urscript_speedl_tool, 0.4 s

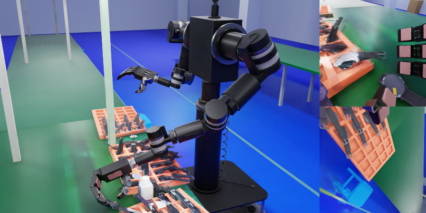R -177 676 2221, -86 38 -33, -36 0 93, 117, tips -38 84 167, 68 210 227, 65 238 202, 65 257 170. L -205 901 1234, -26 96 10, 59 8 81, 55, tips -23 -98 157, -24 -153 167, -30 -176 144, -30 -194 115. Camera 945, 0 34 94, 100 0 0

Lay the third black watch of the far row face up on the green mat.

speedl(in_tool([0.000, 0.000, 0.000, 0.00, 0.00, 0.00]), a=5) # right
rq_move(0) # right
set_thumb([0.000, 0.000, 0.000]) # right
set_index([0.000, 0.000, 0.000]) # right
set_middle([0.000, 0.000, 0.000]) # right
set_ring([0.000, 0.000, 0.000]) # right
speedl(in_tool([-0.004, 0.001, 0.011, 0.00, 0.00, 0.00]), a=5) # left
rq_move(141) # left
set_thumb([0.000, 0.000, 0.000]) # left
set_index([0.000, 0.000, 0.000]) # left
set_middle([0.000, 0.000, 0.000]) # left
set_ring([0.000, 0.000, 0.000]) # left
